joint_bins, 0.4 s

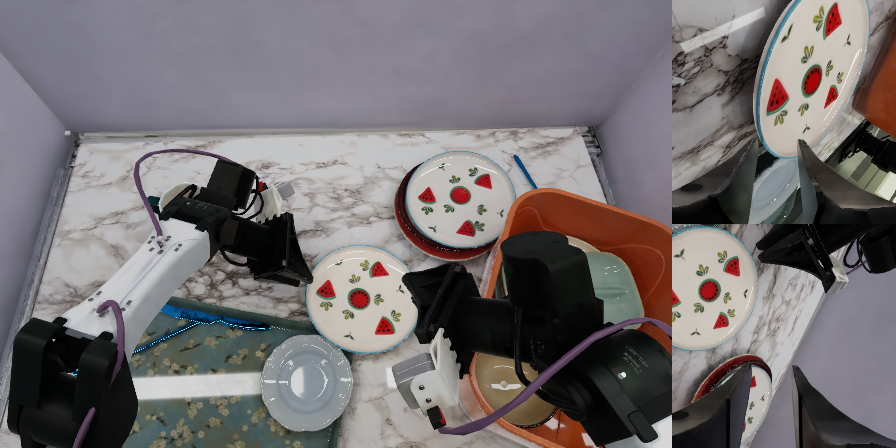R joints 21 78 71 -40 -35 -106, 329 -101 243, 30 74 -61, 48 43 76, 31. L joints -17 132 106 -44 41 -22, 423 55 65, 5 -69 -72, -7 -73 69, 32. Camera 159 -2 772, 45 -1 -89, -1 -100 0

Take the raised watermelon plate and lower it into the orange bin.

128 128 128 128 128 128 90 128 128 127 128 128 128 89
